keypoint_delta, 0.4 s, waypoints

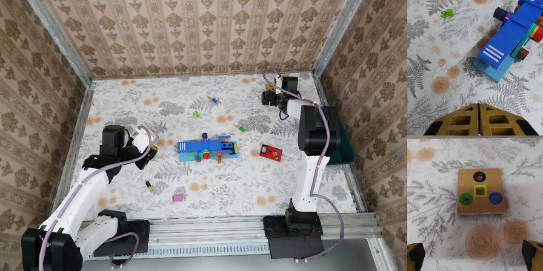R 307 892 708, -1 68 73, 100 -1 3, 83. L -199 789 393, 54 67 51, 69 0 -73, 0. Camera 939, -2 87 49, 100 2 0

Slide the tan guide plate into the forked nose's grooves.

R510514517490489507499491511 L500500500500500500500500500
